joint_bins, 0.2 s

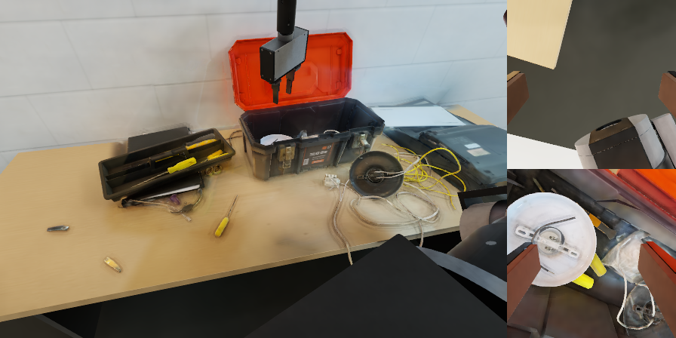R joints 37 73 -43 -57 125 84 9, 676 -452 216, 13 -14 -98, 27 -95 17, 54. L joints -7 68 -55 -92 -105 148 9, 493 462 278, 0 1 -100, -100 0 0, 74. Torso joints 406. Base. Head -30 42. Camera 121 -31 539, 64 -37 -67, -50 -87 0

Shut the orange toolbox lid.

132 126 129 129 120 127 100 187 128 128 128 128 128 128 128 255 128 128 128 128 128 128
